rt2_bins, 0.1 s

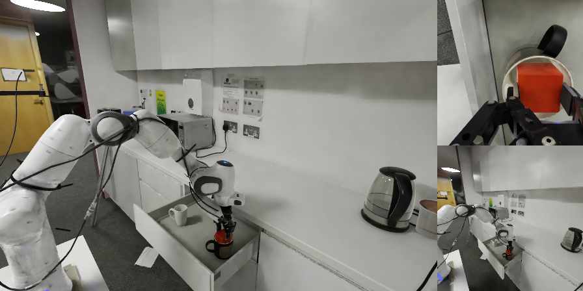R 613 -203 -90, -2 0 -100, 6 100 -1, 50. Camera 48 -762 578, 66 69 -30, 73 -69 1

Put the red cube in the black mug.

0 128 128 126 128 128 128 228
